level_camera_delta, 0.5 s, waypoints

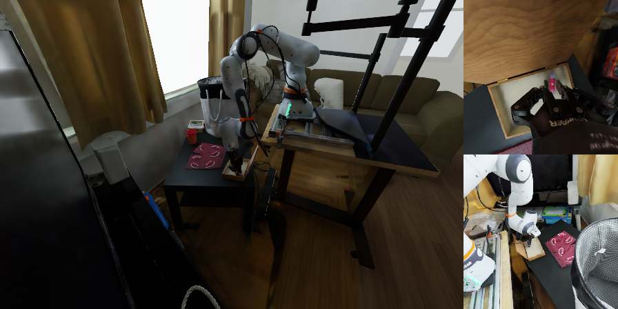R 44 719 878, 26 95 -16, -54 1 -84, 28. Camera 744, 0 55 83, 100 0 0

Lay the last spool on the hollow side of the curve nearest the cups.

R500499500499500499472
